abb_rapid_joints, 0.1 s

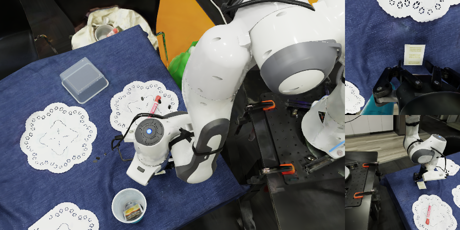R joints -2 46 2 -124 -9 169 -86, 522 19 9, 0 0 -100, -100 -6 0, 76. Camera 515 322 1090, -6 -42 -91, -99 15 0
MoveAbsJ [-1.8,45.5,2.2,-124.0,-8.6,169.0,-86.5], vmax, fine, tool0;
g_MoveTo 75.6;

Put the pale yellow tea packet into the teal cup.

MoveAbsJ [-1.7,46.0,2.3,-123.9,-8.8,169.4,-85.2], vmax, fine, tool0;
g_MoveTo 75.1;
